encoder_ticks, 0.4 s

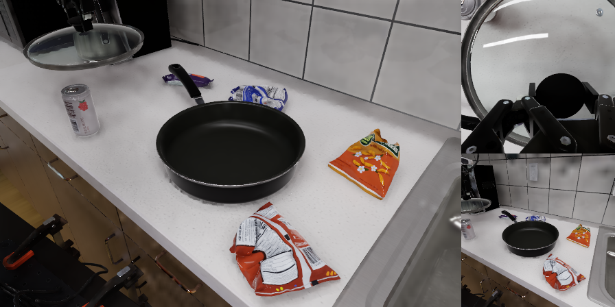R joints 21 14 11 -108 -4 123 40, 527 319 185, 1 -1 -100, 15 99 0, 59. Camera 37 -425 423, 67 44 -60, 55 -83 0
2286,2208,2176,820,2004,3443,2504,59

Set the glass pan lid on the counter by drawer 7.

2293,2237,2179,851,2007,3436,2510,18
